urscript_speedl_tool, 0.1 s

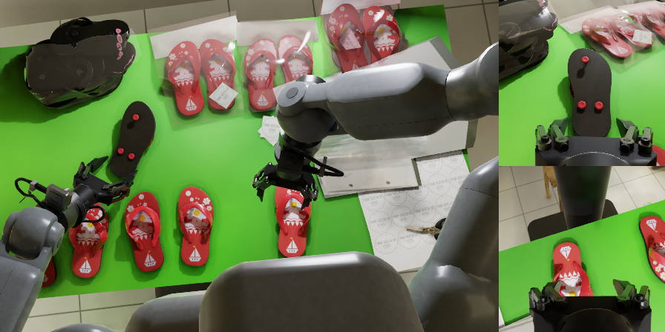R 66 1243 130, -7 91 -40, -98 2 21, 82. L -281 1315 221, 37 71 59, 89 -10 -44, 75. Camera 1339, 0 99 16, 100 0 0

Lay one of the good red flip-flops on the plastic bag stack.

speedl(in_tool([-0.004, -0.088, 0.042, 0.18, -0.57, -0.35]), a=5) # right
rq_move(21) # right
speedl(in_tool([0.056, 0.007, -0.115, 0.00, 0.00, 0.00]), a=5) # left
rq_move(38) # left
